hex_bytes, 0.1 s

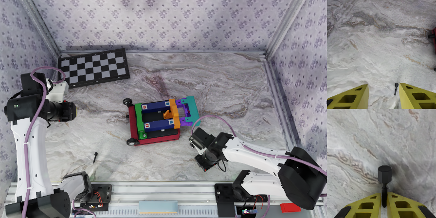R 172 939 291, -5 99 8, 83 0 55, 5. L -342 698 396, -1 89 46, 100 -1 2, 29. Camera 953, 0 86 50, 100 0 0

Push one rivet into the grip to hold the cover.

8987F57418538907A9FFF8F489887E74586C8D99CC
